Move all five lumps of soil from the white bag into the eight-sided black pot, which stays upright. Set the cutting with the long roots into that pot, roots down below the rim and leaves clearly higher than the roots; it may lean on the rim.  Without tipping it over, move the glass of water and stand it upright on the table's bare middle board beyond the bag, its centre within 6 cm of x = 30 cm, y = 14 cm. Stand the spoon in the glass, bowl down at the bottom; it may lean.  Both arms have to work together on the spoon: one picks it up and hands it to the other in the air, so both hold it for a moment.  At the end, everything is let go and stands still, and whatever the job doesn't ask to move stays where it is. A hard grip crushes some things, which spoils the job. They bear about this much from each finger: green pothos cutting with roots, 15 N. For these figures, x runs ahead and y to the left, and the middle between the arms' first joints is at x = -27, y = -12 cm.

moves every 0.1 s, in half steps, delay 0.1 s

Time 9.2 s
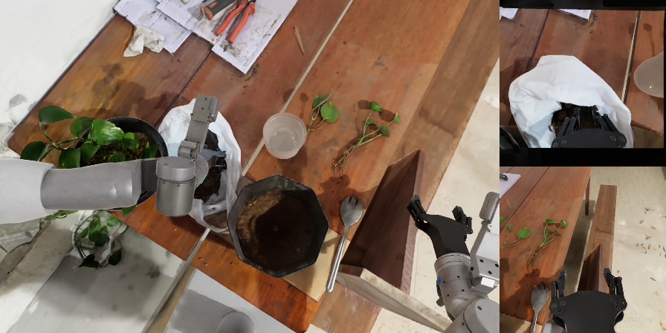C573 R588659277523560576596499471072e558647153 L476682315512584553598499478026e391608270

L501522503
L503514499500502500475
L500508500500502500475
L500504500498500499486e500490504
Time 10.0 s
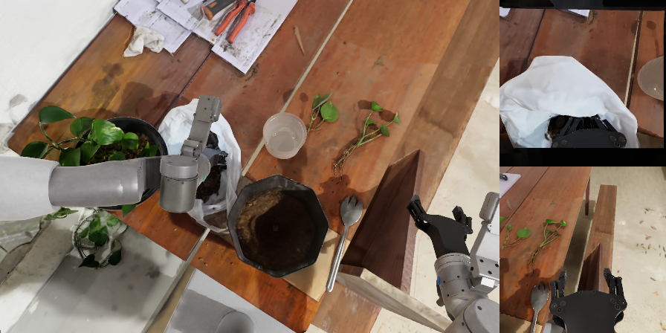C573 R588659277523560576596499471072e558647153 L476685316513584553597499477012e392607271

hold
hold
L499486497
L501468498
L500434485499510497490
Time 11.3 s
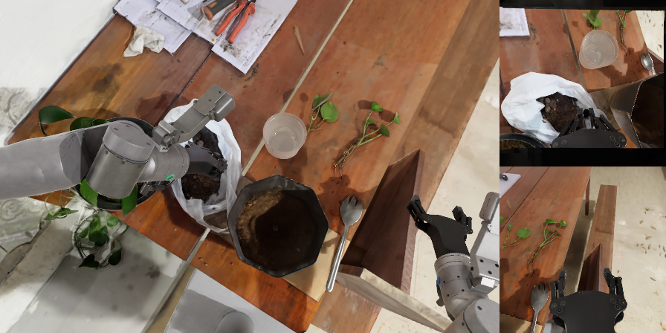C573 R588659277523560576596499471072e558647153 L486653298545587523568484429012e382592267

L581430442490548492490
L585454422491542496490
L587472412492534499490
L574518407493528506490
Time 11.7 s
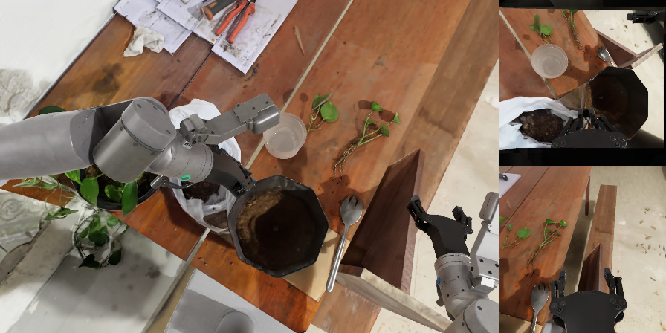C573 R588659277523560576596499471072e558647153 L503644281550586500543475413012e392594275

L560554414497524512490
L530592435500516517490
L508614458501508520490
L498602473500502517490e536526508
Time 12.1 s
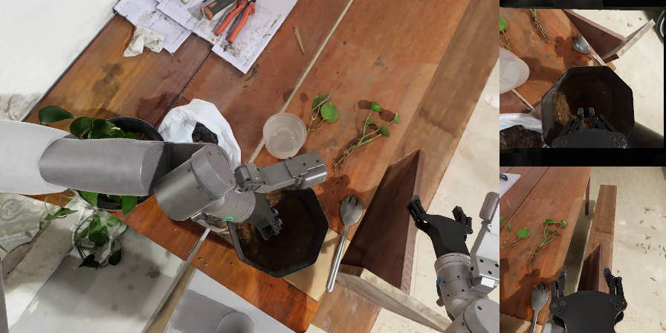C573 R588659277523560576596499471072e558647153 L510661269540592496536480409012e406600282

L497578480499500513490e528516507
L498538493502500505515
L501510498502500501515
L502498501500500500512
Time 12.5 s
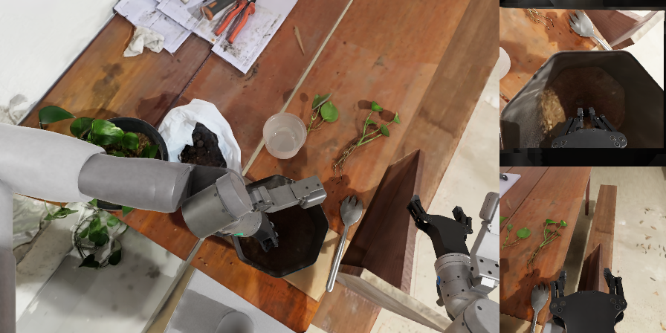C573 R588659277523560576596499471072e558647153 L509671266535594495537482409023e410603283

L502498501
L503498503
L502496505
L503496503
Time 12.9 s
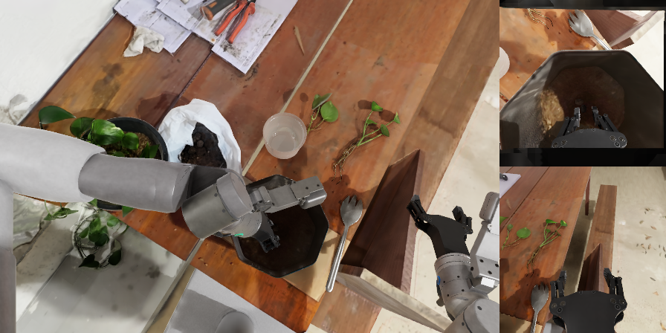C573 R588659277523560576596499471072e558647153 L509671266535594495537482409025e410603283

hold
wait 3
L502474505500500496500
L503448510499500491500
L504410523500498485500
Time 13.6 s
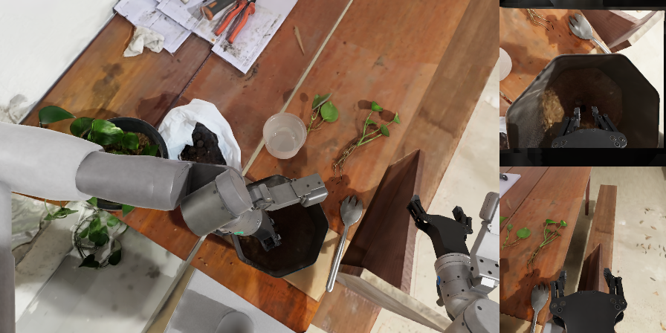C573 R588659277523560576596499471072e558647153 L510666267537593495536480409025e407601283

L504384527499498480500
L485390559504490480500
L462412580505482483500
L436456597509472488500e413462448
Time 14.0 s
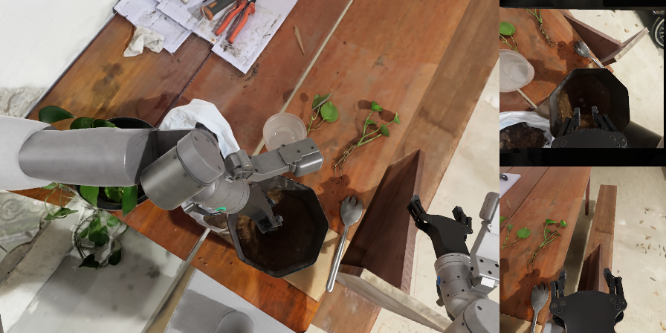C573 R588659277523560576596499471072e558647153 L507645277549587497539475411025e397593278

L423490603511468494500e418472442
L417520590511460500500
L422536577509452504500
L433550551506452507500
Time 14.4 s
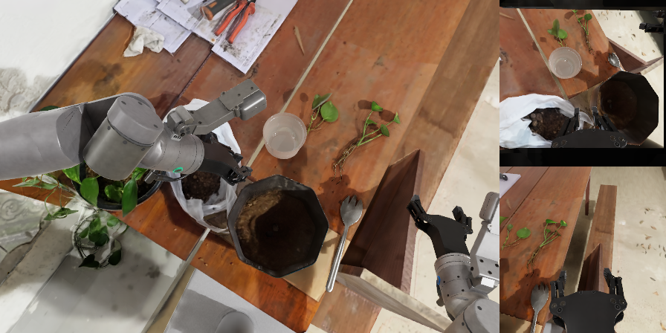C573 R588659277523560576596499471072e558647153 L491646297549585520563481424025e384589269

L440556537506452507500
L447558526505452509500
L447560526503452508500
L453558522503454508500
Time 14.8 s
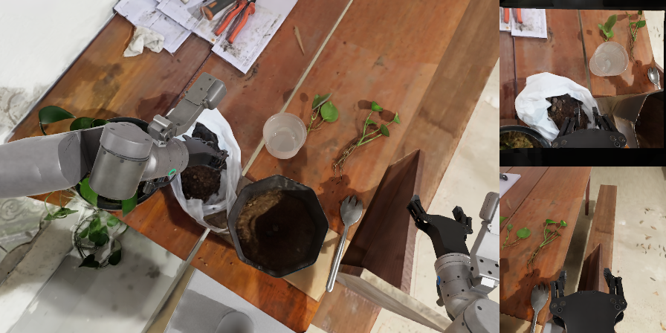C573 R588659277523560576596499471072e558647153 L480657306534585540587488452025e381591266

L453558520505454509500
L465554512508454507500
L471552508508454507500
L480548501506456507500
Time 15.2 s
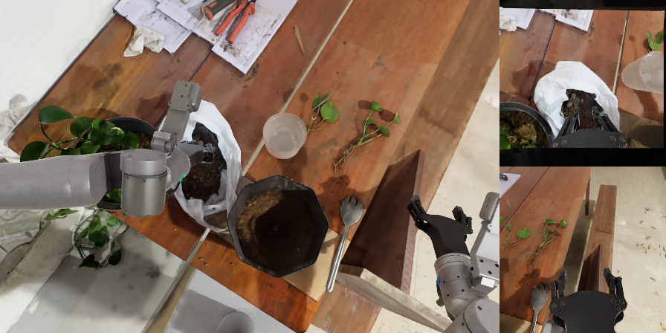C573 R588659277523560576596499471072e558647153 L471666311512583554599495485025e386594271

L481546499508456507500
L488536497507466505500
L480520512510474508500e574420562
L488504515508490507500
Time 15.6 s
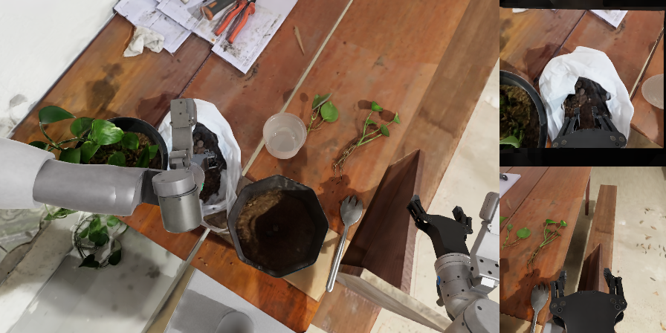C573 R588659277523560576596499471072e558647153 L469674310497582557600498509025e396592279

L497498507
hold
hold
hold
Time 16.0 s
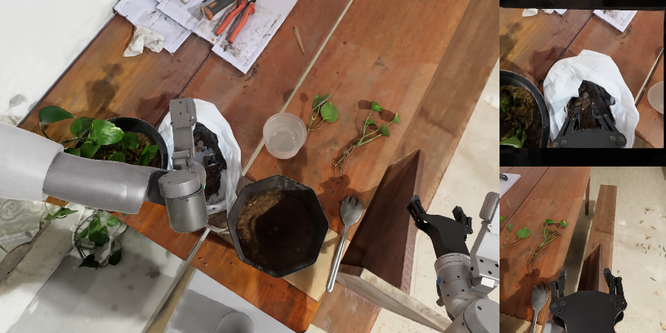C573 R588659277523560576596499471072e558647153 L468674311493580559599500511025e401588282

L496512520503500499500
L493524540504502500500
L486534552506504502500
L485538559506504502500
L488534547
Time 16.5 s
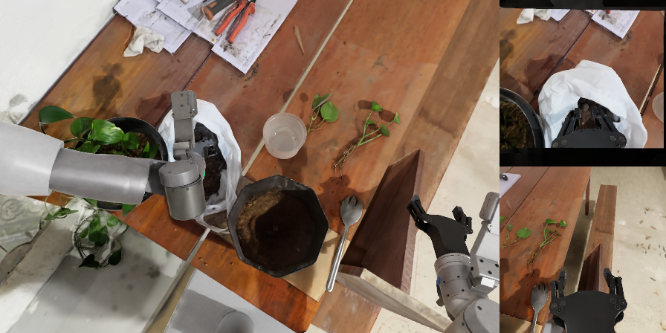C573 R588659277523560576596499471072e558647153 L467679321496578563600499508025e401588282

L491528533e510498506
L498524516e514496508
L496520509
L499514502500500500475
